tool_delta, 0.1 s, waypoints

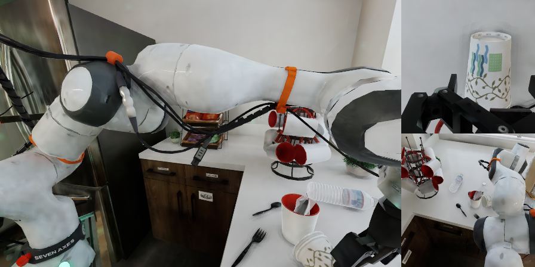R 272 323 221, -5 97 24, -98 0 -21, 87. Camera 426, -1 27 96, 100 5 0

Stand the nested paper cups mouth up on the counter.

R486508541499500496500
